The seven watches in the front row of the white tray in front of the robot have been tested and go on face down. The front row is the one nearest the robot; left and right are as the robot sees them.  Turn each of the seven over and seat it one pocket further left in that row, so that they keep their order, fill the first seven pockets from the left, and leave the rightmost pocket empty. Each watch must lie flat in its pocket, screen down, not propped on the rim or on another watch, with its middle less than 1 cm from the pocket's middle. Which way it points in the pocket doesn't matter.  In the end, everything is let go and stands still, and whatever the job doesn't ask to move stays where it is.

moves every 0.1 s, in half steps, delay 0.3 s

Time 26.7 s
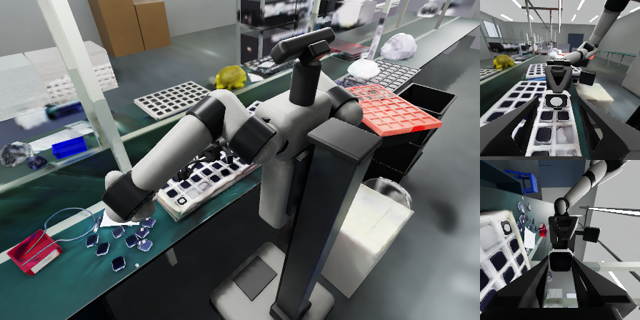C541 R454651427426500432500400500037e568632461 L455649427573500568568500427066e443596332

hold
hold
hold
hold
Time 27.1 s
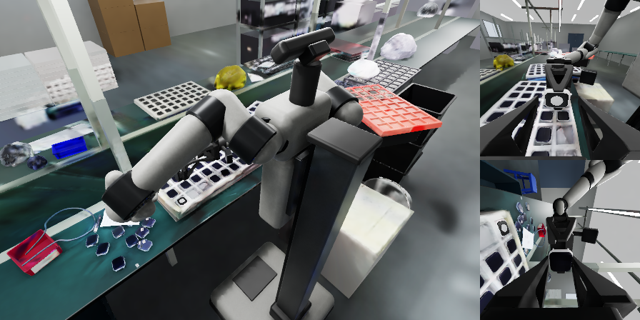C541 R454650427426500432500400499037e568632461 L455649427573500568568500427066e443596332

L502500504500500500493
L504500508500500500493
L505500509502500501489
Re503526477 L505500507502500501493
Re505532471 L502498504500500500460
R502502494 L502498501500500500460
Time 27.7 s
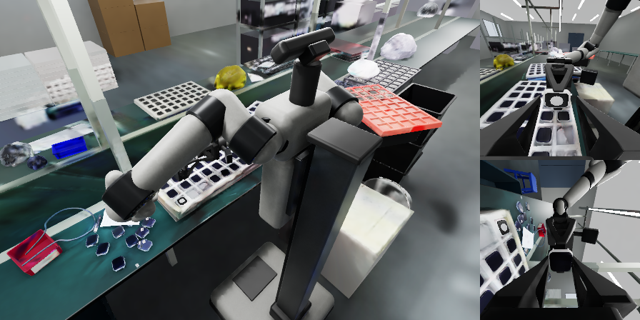C541 R454650427426500432500400499037e568633460 L455650428573501568568500427056e443596332

R502502497498500499514 L504498498500502500460
R501500498500500500514 L506496499503502500460
R501502498500500500513e501528473 L504496501503502500460
R500500503e501530470
